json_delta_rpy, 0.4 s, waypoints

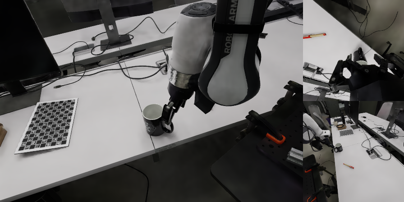R 382 216 123, 20 8 -98, -33 94 0, 84. Camera 49 470 572, 66 -35 -67, -57 -81 -13

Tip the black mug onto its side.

{"arm": {"position": {"x": 14.0, "y": 6.5, "z": -59.7}, "rotation": {"roll": -0.2, "pitch": 0.9, "yaw": 0.1}, "grip": 0.74}}
